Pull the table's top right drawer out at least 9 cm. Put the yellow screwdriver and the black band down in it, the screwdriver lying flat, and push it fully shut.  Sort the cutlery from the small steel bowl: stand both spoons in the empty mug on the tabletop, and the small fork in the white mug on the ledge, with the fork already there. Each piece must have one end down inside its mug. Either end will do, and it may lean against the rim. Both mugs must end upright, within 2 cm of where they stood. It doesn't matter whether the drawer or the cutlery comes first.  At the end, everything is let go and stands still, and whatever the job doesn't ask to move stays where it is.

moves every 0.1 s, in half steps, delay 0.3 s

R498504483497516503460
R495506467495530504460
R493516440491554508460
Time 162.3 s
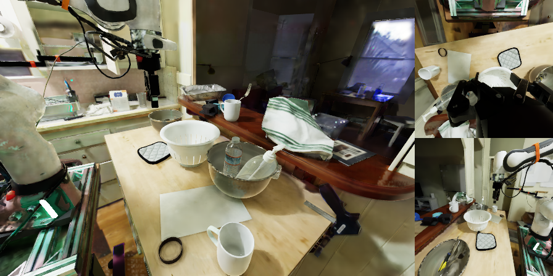C527 R456545393498600497458502591088e351461341

R488524420488572513460
R486536411486584518460
R486544411486590520469
R485554417487592522478
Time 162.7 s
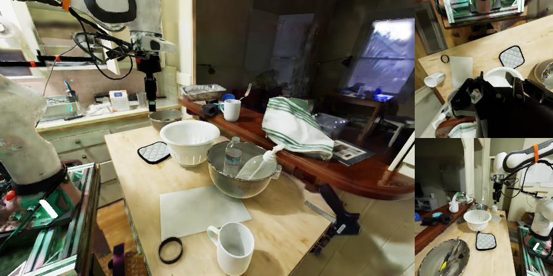C527 R456547389495600496474502596062e351461342

R485560423491592524488
R485564428496592525500
R484564434498594525500
R487566437503594524500
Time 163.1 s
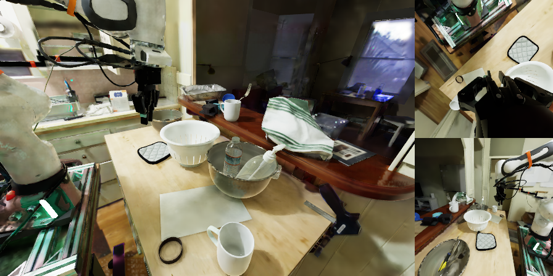C527 R454554375485599494518508598028e352460346

R490566440504594523500
R492570443507594523500
R495572443509594522500
R495574443512594519500
